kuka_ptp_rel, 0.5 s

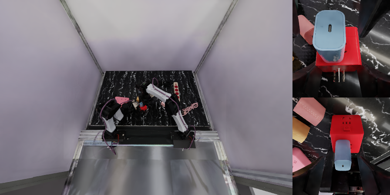R joints 48 129 120 -80 0 107, 277 54 101, 0 1 -100, -86 -51 -1, 62. L joints -30 105 12 76 29 8, 256 70 31, 49 -83 -26, -86 -51 1, 60. Camera -168 -2 964, 50 2 -86, 1 -100 -2

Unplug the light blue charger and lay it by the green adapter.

R: PTP_REL {A1 0.08, A2 -0.08, A3 -1.25, A4 1.00, A5 0.28, A6 0.12}
R: GRIP(63.4)
L: PTP_REL {A1 -0.02, A2 0.00, A3 0.00, A4 0.00, A5 -0.06, A6 -0.02}
L: GRIP(19.2)
